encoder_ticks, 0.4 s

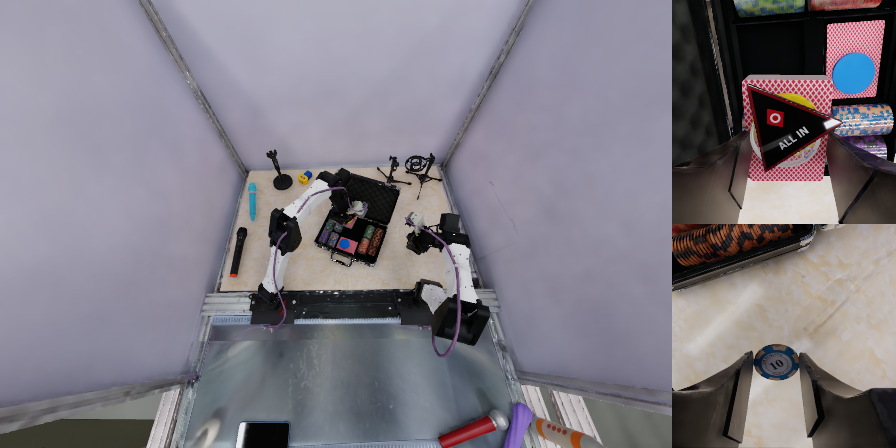R joints -15 54 41 -53 -38 -56, 212 -277 124, 47 51 -72, 75 -66 2, 38. L joints -37 128 123 -77 26 79, 344 -3 125, -18 -42 -89, -89 45 -4, 62. Camera -167 5 978, 49 3 -87, -1 -100 -4
1877,2662,2518,1449,1615,1413,38,1631,3502,3445,1171,2340,2942,62

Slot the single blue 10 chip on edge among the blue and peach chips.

1829,2654,2523,1381,1546,1328,32,1589,3604,3533,1184,2333,2878,51
